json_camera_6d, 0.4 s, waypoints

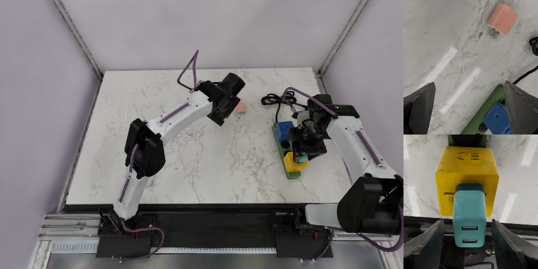R 355 79 785, 1 39 92, 99 -12 4, 48. L 98 -88 868, 8 -5 100, 59 -80 -8, 68. Camera 855, -3 -50 -87
{"right": {"position": [0.355, 0.079, 0.785], "rotation": [-0.122, -0.913, 0.388, 0.992, -0.116, 0.039], "gripper": 0.048}, "left": {"position": [0.098, -0.088, 0.868], "rotation": [-0.804, -0.594, 0.035, 0.590, -0.803, -0.084], "gripper": 0.068}}

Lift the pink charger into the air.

{"right": {"position": [0.355, 0.052, 0.741], "rotation": [-0.123, -0.927, 0.355, 0.992, -0.118, 0.036], "gripper": 0.048}, "left": {"position": [0.120, -0.105, 0.893], "rotation": [-0.642, -0.699, -0.316, 0.761, -0.631, -0.151], "gripper": 0.069}}
